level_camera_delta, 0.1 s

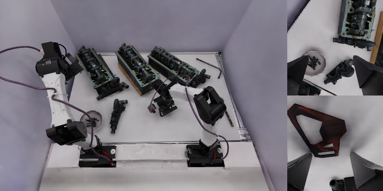R 159 949 461, -2 100 3, -51 -4 86, 74. L -368 652 483, -26 80 55, 75 -19 64, 86. Camera 963, 0 87 49, 100 1 0

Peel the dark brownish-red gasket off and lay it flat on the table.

R504478494501500500506 L500500500500500500500
